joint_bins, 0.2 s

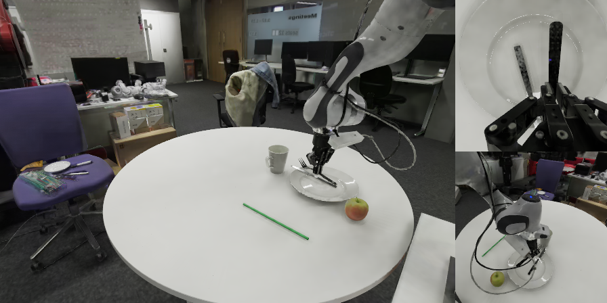R joints -16 26 -11 -126 12 152 -20, 490 -255 78, 2 1 -100, 28 96 2, 12. Camera 174 563 555, 63 -65 -43, -72 -69 -2

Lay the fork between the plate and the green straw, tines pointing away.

128 129 128 128 128 128 128 1
